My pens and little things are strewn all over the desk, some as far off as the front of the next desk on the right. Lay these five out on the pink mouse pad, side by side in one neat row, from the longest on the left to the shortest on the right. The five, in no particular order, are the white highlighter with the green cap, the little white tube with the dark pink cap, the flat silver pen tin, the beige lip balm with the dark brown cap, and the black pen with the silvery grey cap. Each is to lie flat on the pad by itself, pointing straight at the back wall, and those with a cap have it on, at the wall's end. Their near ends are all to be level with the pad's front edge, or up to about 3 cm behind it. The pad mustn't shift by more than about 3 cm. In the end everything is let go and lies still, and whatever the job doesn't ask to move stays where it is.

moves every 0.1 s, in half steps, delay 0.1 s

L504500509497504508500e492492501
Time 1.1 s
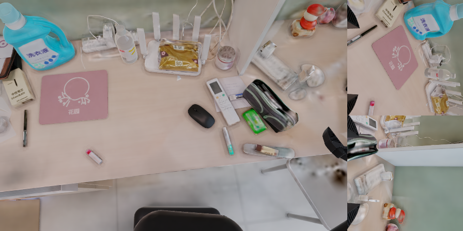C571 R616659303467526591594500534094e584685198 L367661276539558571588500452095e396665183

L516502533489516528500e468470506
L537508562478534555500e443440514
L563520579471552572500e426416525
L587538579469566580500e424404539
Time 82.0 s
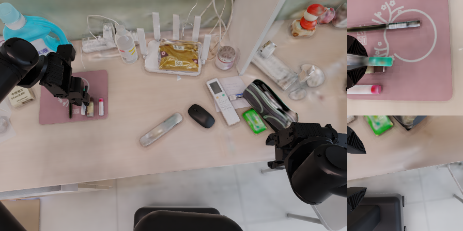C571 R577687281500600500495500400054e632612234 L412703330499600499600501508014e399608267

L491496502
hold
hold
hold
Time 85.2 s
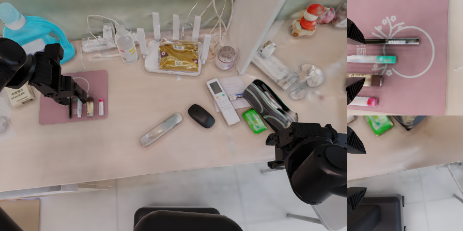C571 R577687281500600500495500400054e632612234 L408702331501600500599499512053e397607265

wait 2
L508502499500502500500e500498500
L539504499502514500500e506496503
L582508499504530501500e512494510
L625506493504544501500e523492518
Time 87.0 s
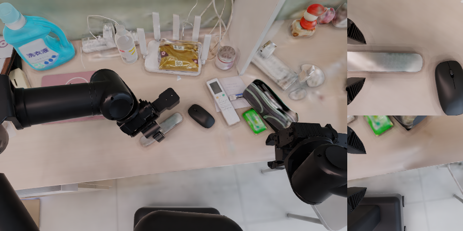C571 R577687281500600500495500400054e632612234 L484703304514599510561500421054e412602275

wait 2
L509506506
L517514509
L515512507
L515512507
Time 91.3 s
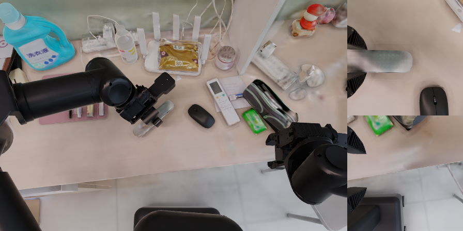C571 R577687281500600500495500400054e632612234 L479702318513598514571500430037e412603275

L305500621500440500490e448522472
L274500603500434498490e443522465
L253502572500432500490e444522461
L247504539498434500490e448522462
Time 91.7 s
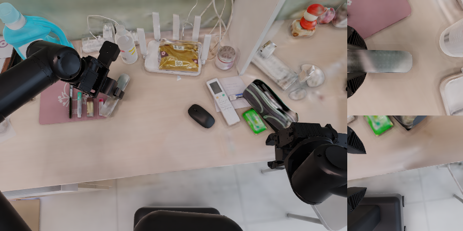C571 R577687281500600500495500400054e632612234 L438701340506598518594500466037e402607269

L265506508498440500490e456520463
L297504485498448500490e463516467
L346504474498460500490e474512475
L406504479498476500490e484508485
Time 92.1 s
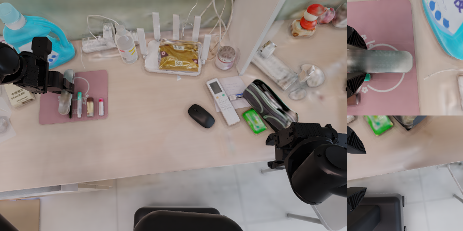C571 R577687281500600500495500400054e632612234 L394702342499598518600500504037e393610262

L461504489498490500490e496504497
L494504497
hold
hold
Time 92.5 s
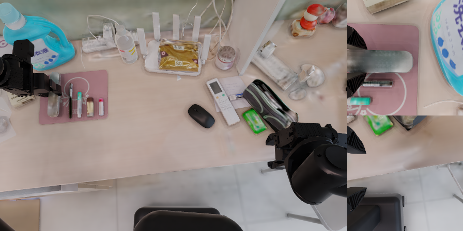C571 R577687281500600500495500400054e632612234 L386702340498598518599500512037e391611260

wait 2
L498514500
L500526500
L498526498
L498526498
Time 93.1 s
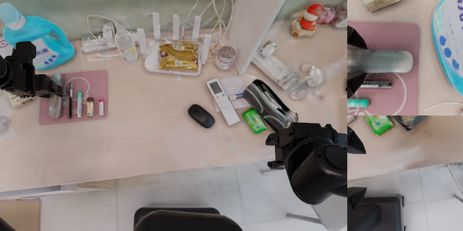C571 R577687281500600500495500400054e632612234 L386705340498598517599500512037e391612260

L500528500
L500520500
L498512500
L498510502
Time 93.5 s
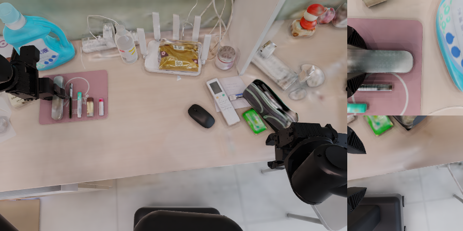C571 R577687281500600500495500400054e632612234 L386709339498598517599500512037e392614261

L498510500
L498508500
L500504500500500500514
L500502500500500500512
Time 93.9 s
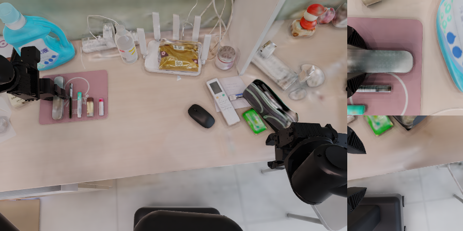C571 R577687281500600500495500400054e632612234 L386711340498598517599500512037e392614261

L500500500500500500509
hold
hold
hold
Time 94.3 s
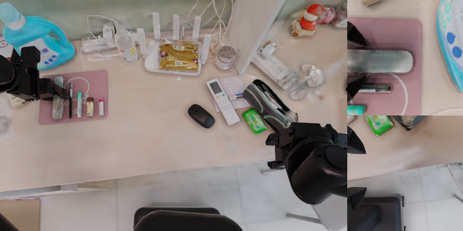C571 R577687281500600500495500400054e632612234 L386711340498598517599500512047e392614261

hold
L500490500
L500478500
L500470500
L500470502
L500470502500500500540
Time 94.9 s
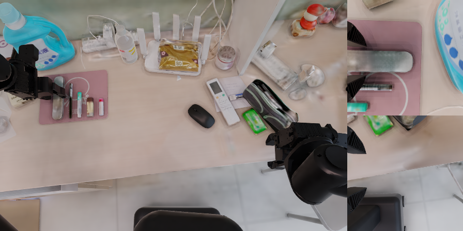C571 R577687281500600500495500400054e632612234 L386707339498599517599500512047e392613261

L502468502500500500540
L499468504502500500540
L501468504502500500522
L502480502500500500511
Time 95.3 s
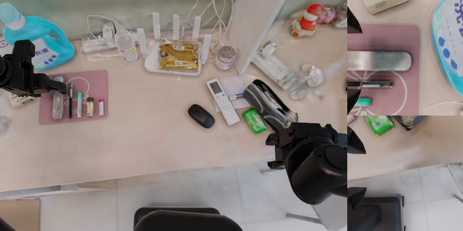C571 R577687281500600500495500400054e632612234 L386702339498599517599500512088e392611261

L502490502
L500496502
hold
hold
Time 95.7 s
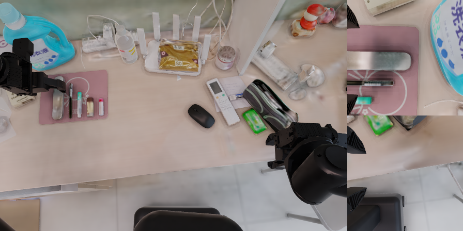C571 R577687281500600500495500400054e632612234 L386700339498599517599500512095e391610260

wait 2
L501494496e493496493
L499480484500504502500e487484483
L495466460497508506500e475470469
L493458438493512507500e470460456
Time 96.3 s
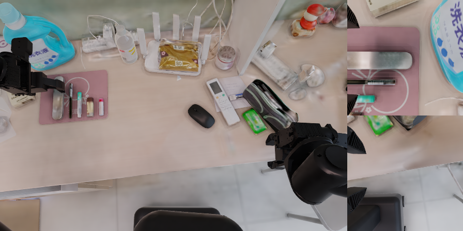C571 R577687281500600500495500400054e632612234 L386697337497599517599502510095e390607258

L499456416491514506500e466458443
L508460400489516506500e462462432
L521470384487518504500e461470424
L536480381488522500500e463480422
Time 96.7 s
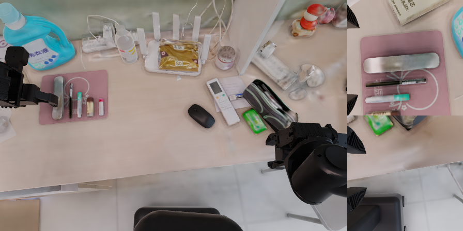C571 R577687281500600500495500400054e632612234 L387689320494599510600506500095e383600247

L548492381489522496500e467492427
L559496391489522494500e473504436
L558500407491522492500e479510449
L550502430493518493500e485512463
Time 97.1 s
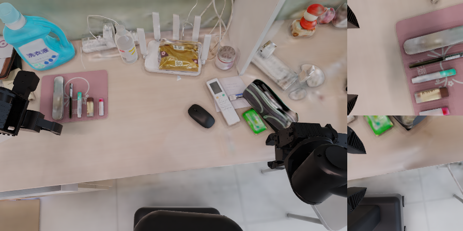C571 R577687281500600500495500400054e632612234 L396687297497600502599503484095e377599233

L532502457497512495500e492508478
L513502482e496504491
L503500494
L503502496
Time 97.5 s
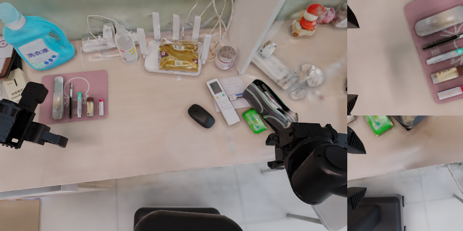C571 R577687281500600500495500400054e632612234 L402687290500600501597500477095e375600228

L503502496
L503502496
hold
hold
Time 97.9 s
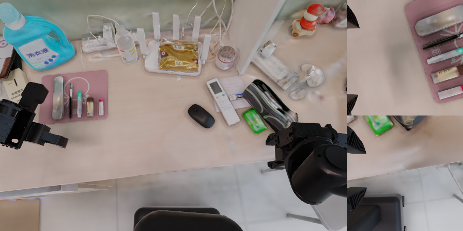C571 R577687281500600500495500400054e632612234 L402687290500600500597500477095e375600228

hold
hold
hold
hold
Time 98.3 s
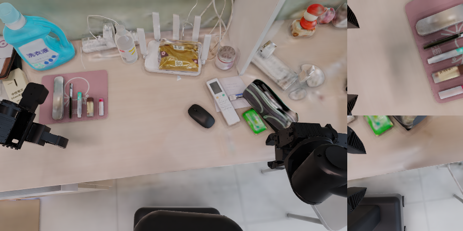C571 R577687281500600500495500400054e632612234 L402687289500600500597500477095e375600228

hold
hold
hold
hold
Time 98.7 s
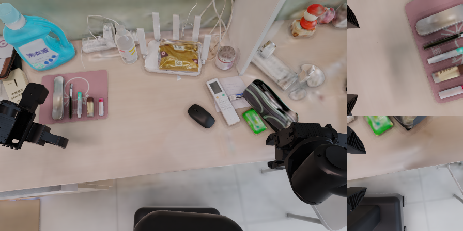C571 R577687281500600500495500400054e632612234 L402687289500600500597500477095e375600228

done
